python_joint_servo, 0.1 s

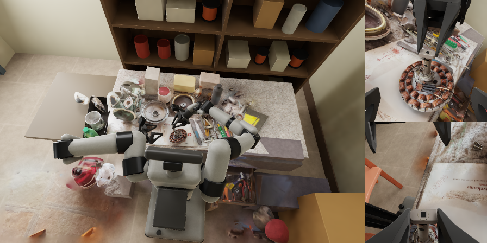R joints -43 36 -58 -100 29 24 -72, 344 45 127, -49 70 -52, 86 32 -39, 25. L joints -12 100 -62 -133 64 -28 -30, 296 135 138, 44 -86 -24, -74 -50 45, 89. Camera -199 -32 1178, 48 2 -88, 7 -100 2
right.servo_j([-0.751, 0.636, -1.014, -1.742, 0.514, 0.419, -1.254])
right.gripper.move(0.025)
left.servo_j([-0.208, 1.748, -1.084, -2.316, 1.113, -0.487, -0.524])
left.gripper.move(0.089)

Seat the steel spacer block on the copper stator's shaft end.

right.servo_j([-0.745, 0.640, -1.019, -1.742, 0.506, 0.408, -1.251])
right.gripper.move(0.000)
